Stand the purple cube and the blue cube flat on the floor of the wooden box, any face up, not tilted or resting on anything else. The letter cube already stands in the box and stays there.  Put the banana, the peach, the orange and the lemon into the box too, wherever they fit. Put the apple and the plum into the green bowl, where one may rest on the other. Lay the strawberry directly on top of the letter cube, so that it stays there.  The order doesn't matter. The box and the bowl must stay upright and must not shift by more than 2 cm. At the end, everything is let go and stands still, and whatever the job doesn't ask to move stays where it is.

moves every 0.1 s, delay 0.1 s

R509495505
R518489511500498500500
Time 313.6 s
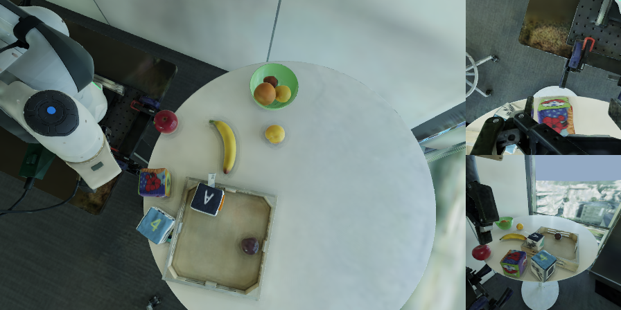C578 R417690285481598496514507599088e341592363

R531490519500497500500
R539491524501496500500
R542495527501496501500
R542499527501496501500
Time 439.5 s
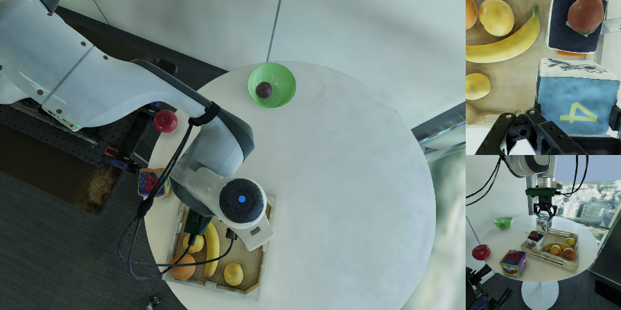C578 R502709258499600500523500597072e411597322

R521543497500497499490
R518530497
R515525497
R514523497
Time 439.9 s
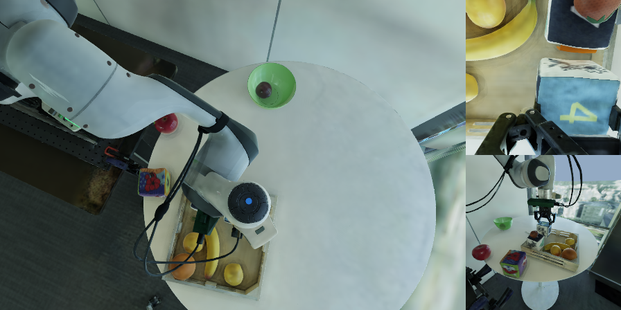C578 R504719258499600500522500597072e416601319

R513523498
R512523498
R512523498
R511520499
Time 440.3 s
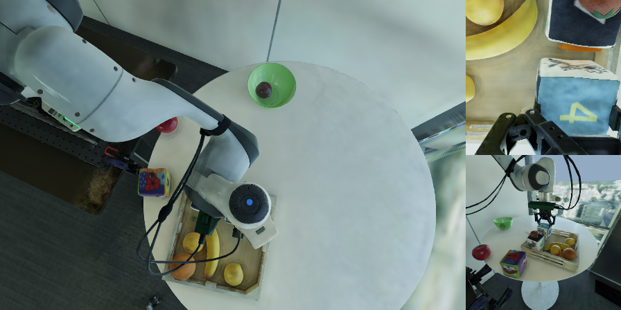C578 R505722257499600500522500597072e417602318

R511519499
R511519499
R511518499
R511518499
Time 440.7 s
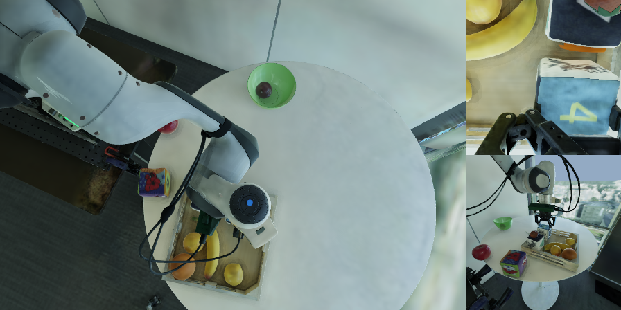C578 R505724257499600500522500597072e418603318

R510517499
R510515499
R510513499
R510512499
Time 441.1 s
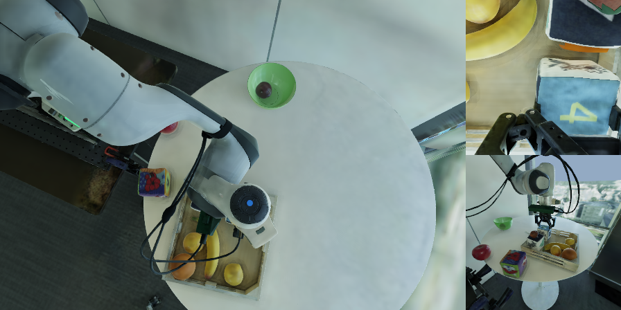C578 R505726257499600500522500598072e419604317

R510512499
R509511499500498499517
R507509499501499499517
R504505498500500500517
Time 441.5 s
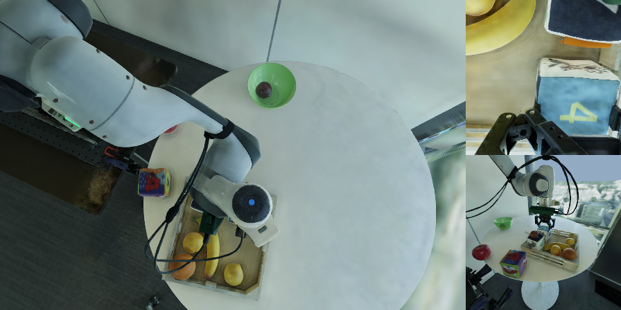C578 R507728258500600500521500598074e420605317

R501500497500500500511
R499498497
R498497499
R498498501
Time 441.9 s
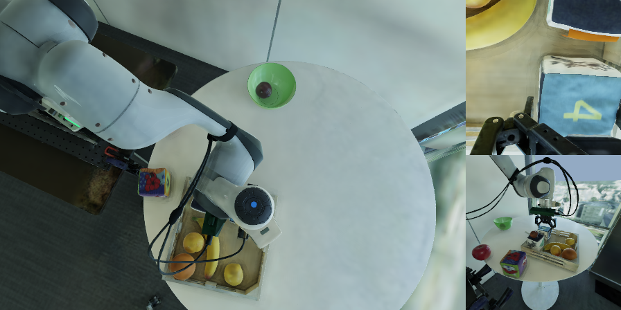C578 R508729257500600500520500598089e421606316

R497499502
R498499503
R497499502
R497499502
R497499502
R497499502
R497499502
R497499502
R497499502
R497499502
R498498501
R498498501
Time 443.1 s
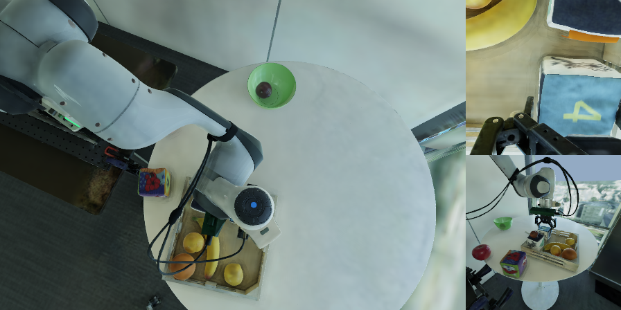C578 R508729257500600500520500598089e421606316

hold
hold
hold
hold
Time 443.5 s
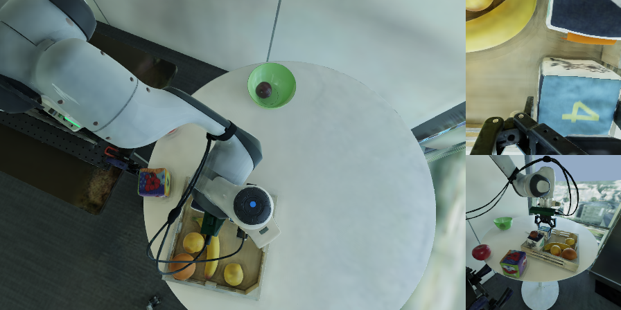C578 R507729257500600500520500598089e421605317

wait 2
R501486500
R500472500
R494461502500505500500
R488455503500510500500
R477460507500516500500
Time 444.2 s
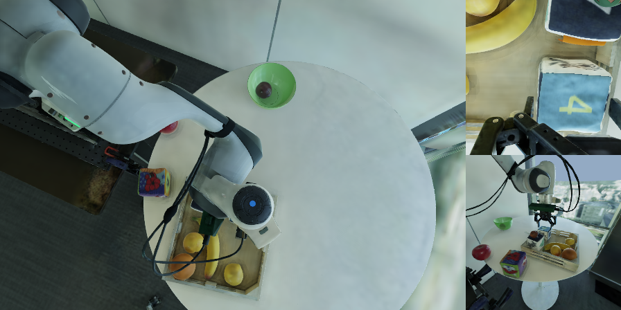C578 R506722257500600500522500598089e418603318

R467468511500520500500
R458479516499523500500
R454486518499525500500
R452491520499526500500
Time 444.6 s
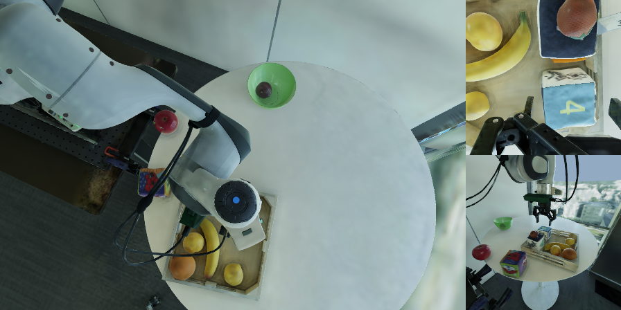C578 R498712259499600501540499592089e410596323

R453494519499527499500
R455496517498528499500
R457498516498529498500
R458499515497529498500
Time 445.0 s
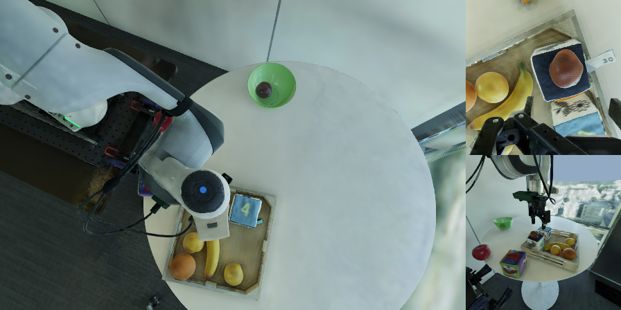C578 R483711264498600503563499577089e401590329

R459499515497529498500
R459499514497528498500
R459499513496528499500
R458500512496528499500
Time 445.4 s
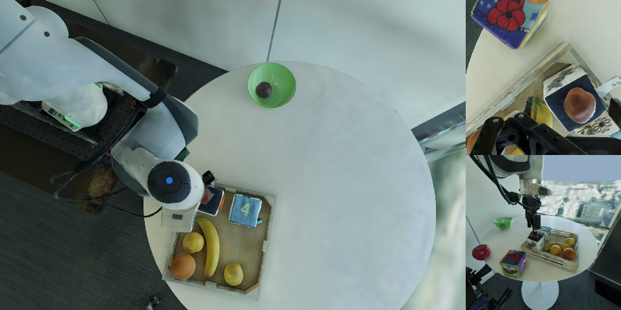C578 R470712270499600504583499555089e391586334

R457501511495528499500
R456502510495527499500
R455502509495526499500
R469499504496518499500
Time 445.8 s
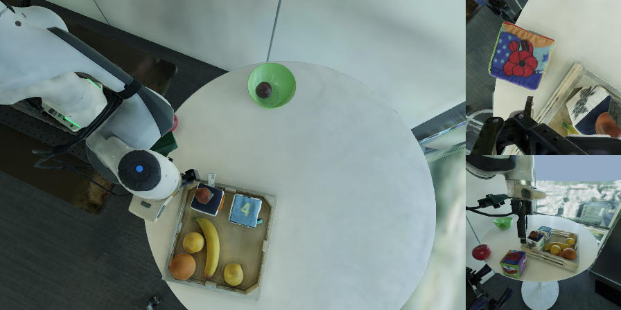C578 R456714275498600504595500530089e382584338

R472501502496516499500
R476502500495514499500
R477504499495513499500
R479504498495511499500
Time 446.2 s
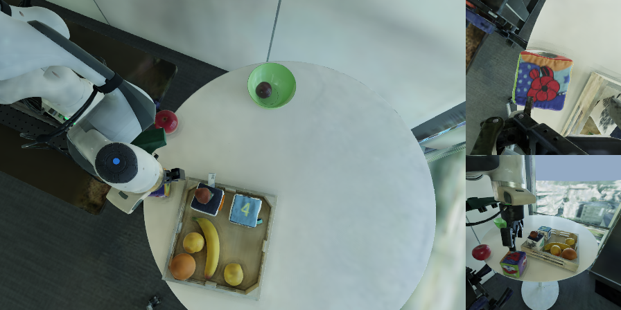C578 R447716279499600504599501514089e375583342

R482502497495510499500
R489499494495507499500
R493500492495505499500
R496501491496504499500
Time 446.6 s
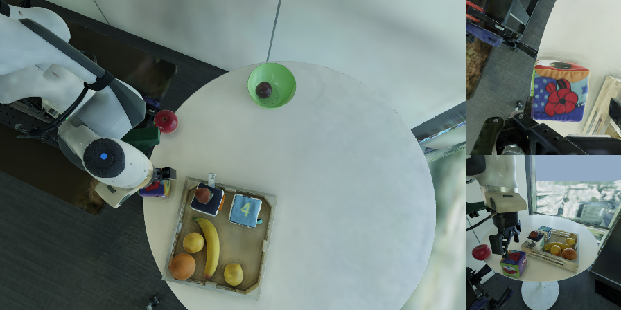C578 R441718281499600504600501505089e372583344

R496502490496503499500
R497503490496503499500
R497504490496503499500
R498504490496503499500
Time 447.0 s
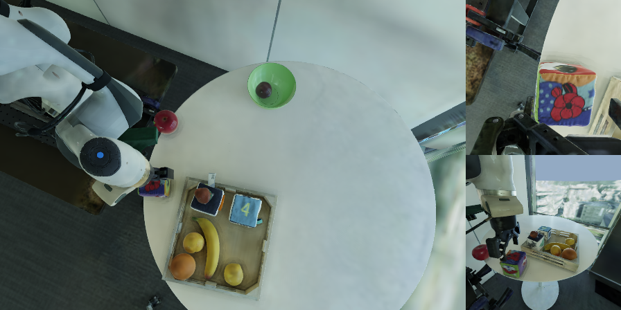C578 R439720281500600504600500502089e372583345

R499502489496502500500
R501500488496502500500
R502498487496501500500
R503497487496501500500
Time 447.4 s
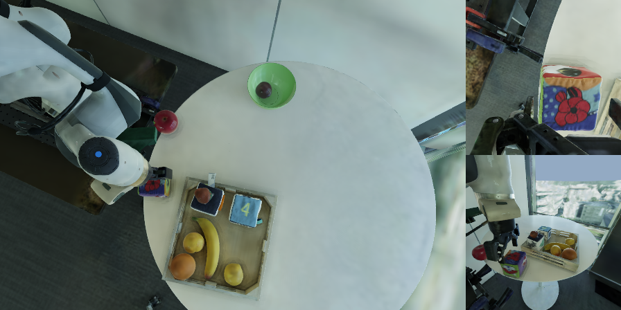C578 R438721282500600504600500501089e372583345

R503497487496501500500
R503497487496501500500
R503498489497500500500
R503498492
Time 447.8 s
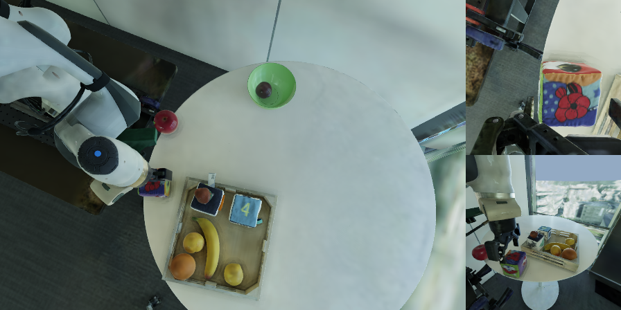C578 R438721280500600502600500500089e372583345

R503499495
R503500497
R502501498
hold
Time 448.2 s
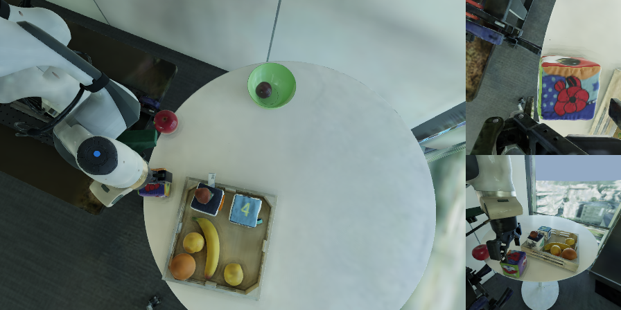C578 R439720279500600500600500500089e372583345

hold
hold
hold
hold
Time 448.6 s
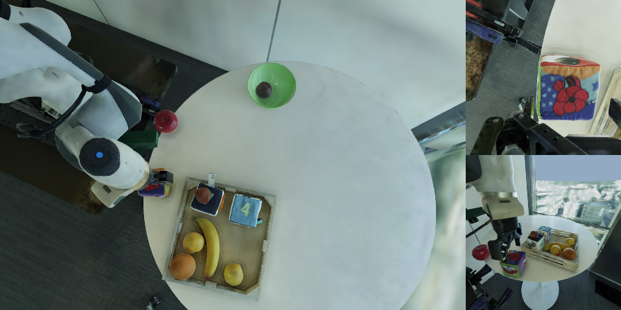C578 R439721279500600500600500501089e373583344

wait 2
R499502501
R498506501500499500500
R498513501
R499518501
R498520502
R498520503
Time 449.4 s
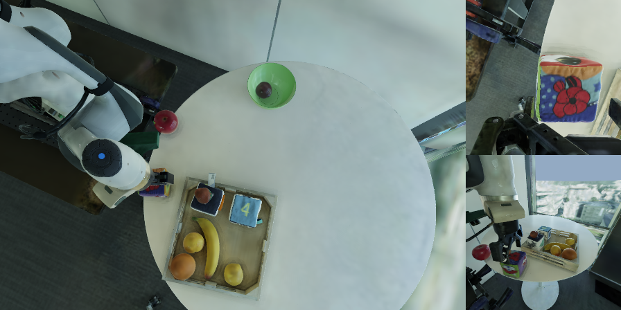C578 R439723278499600500600501501089e375583343

R498517503
R498513503
R499511503
R499510504
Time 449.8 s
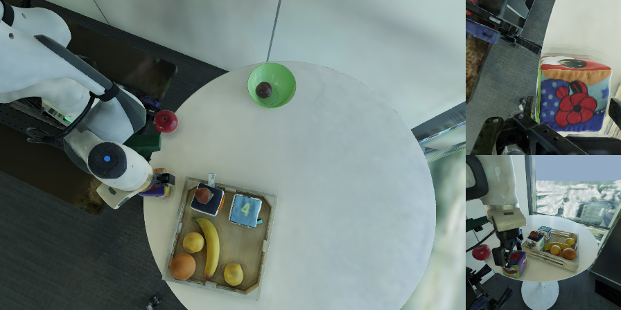C578 R439728278499600500600501501089e379584340

R499510504
R499508504
R499505504
R499503504
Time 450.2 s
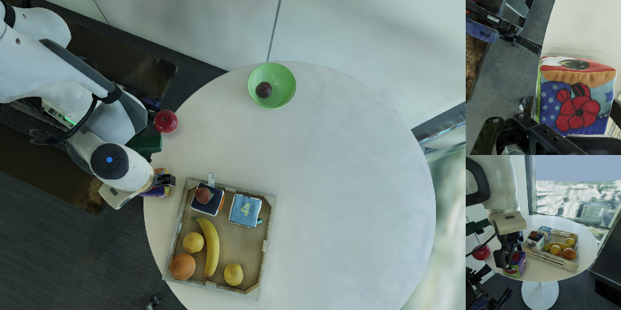C578 R439730278498600500600502501089e380584338

R499502504
R499501504500499498460
R499501504500499498460
R499500505500499499460
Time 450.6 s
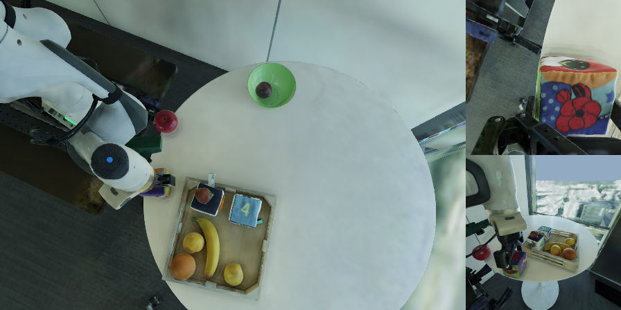C578 R439730278499600499600501501081e381584338

R499498504501499499460
R499498504501499499460
R499498504501500499460
R499498504501500499460
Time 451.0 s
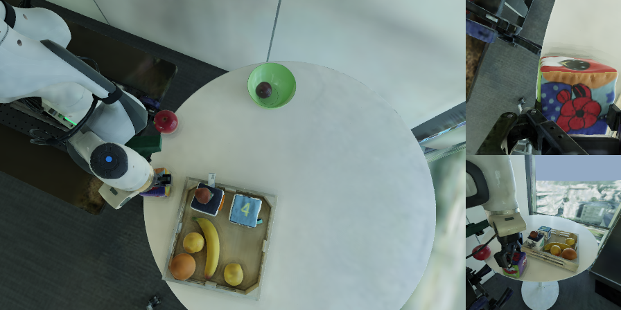C578 R439731278499600499600501501070e381584338

R499498504
R499498504
R499498503
R499498503
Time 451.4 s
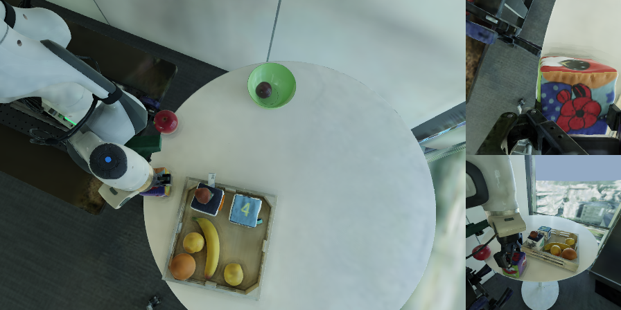C578 R439731278500600500600500501070e381584338

R499498502
R500498501
hold
hold
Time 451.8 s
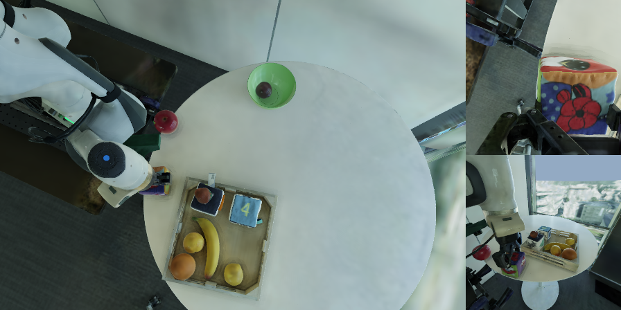C578 R439730279500600500600500501070e380584339

hold
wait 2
R500490499
R500480499
R504460497
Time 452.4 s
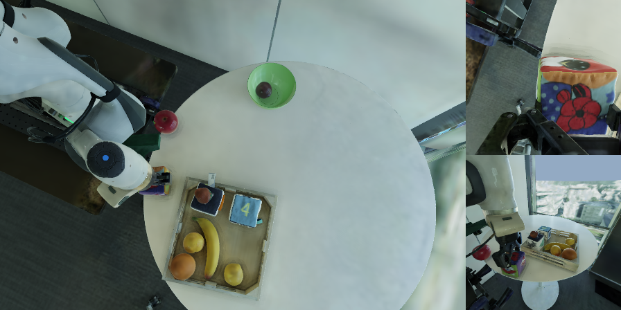C578 R439729279500600500600500501070e378584340

R508442493500501501490
R517432486499502501490
R524429481498504501490
R534438475498505501490
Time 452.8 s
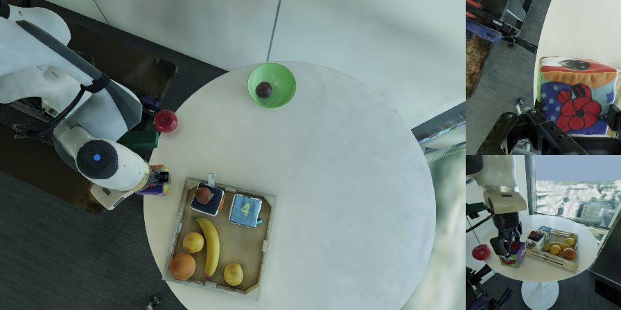C578 R441715277501600501600499501070e371583345

R542448470499506502490
R545464469499506503490
R546476468500506504490
R545487469501506504490
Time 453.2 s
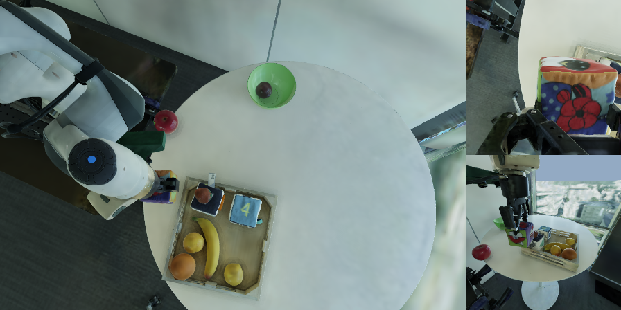C578 R451697270504600499600496498070e370583347

R546494468501507504490
R547497467501507504490
R548498467501507504490
R549500467501506504490
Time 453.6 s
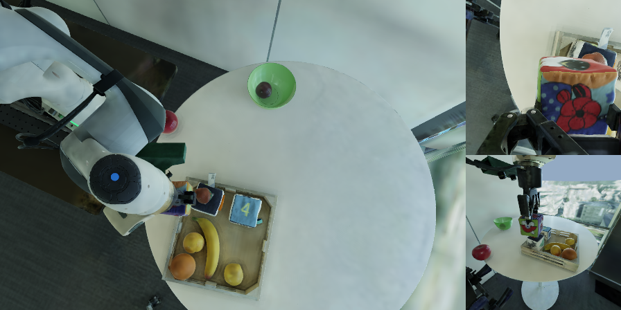C578 R462692262503600499600497494070e379584340

R550501467501506504490
R549503467501506504490
R550506467501507503490
R550509466502507503490
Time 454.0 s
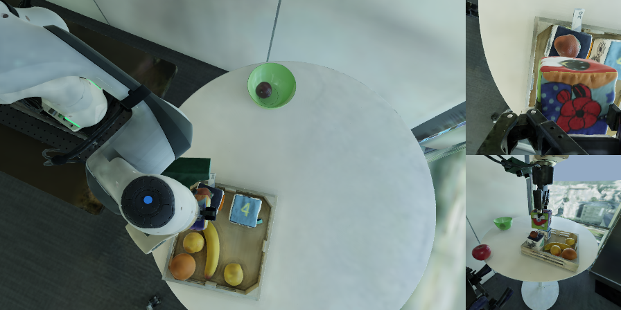C578 R474689254503600499600497491070e389586333

R549512467502507503490
R549518467501506503490
R549523467501506503490
R549526468501506503490
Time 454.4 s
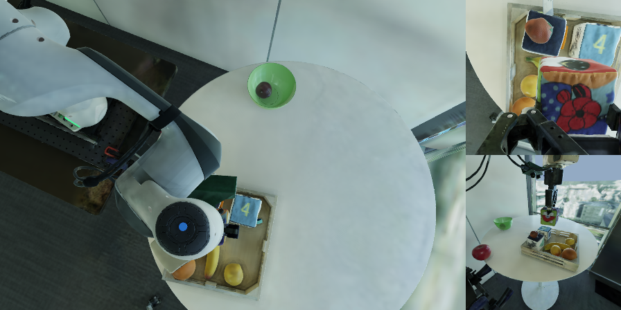C578 R486689246503600499599497487070e400591326

R546533470502506503490
R543539472502506503490
R536548476501506503490
R531555480501505503490
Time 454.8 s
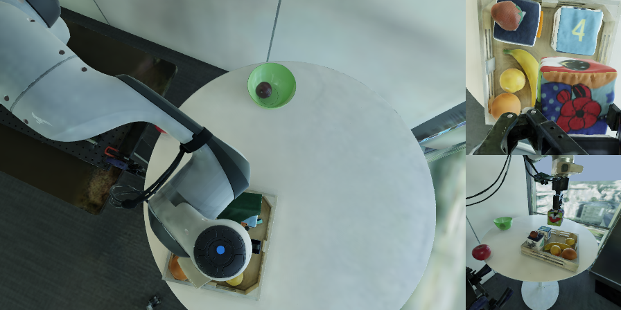C578 R497695239502600499599498484070e410598319

R527557483501505502490
R523559486501505501490
R518557489500504501490
R514554491500504500490
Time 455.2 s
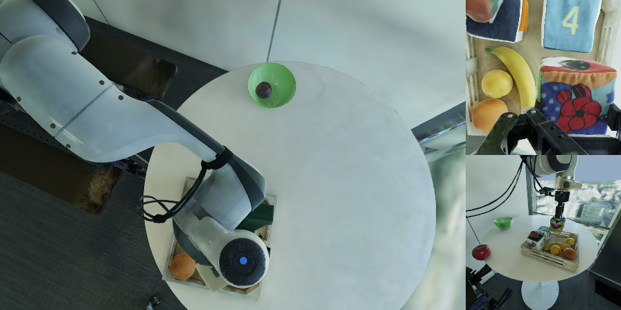C578 R502707235500600500598500482070e418605314

R511547493500503500490
R510541495500503500490
R509535496500503500490
R508531497500503499490
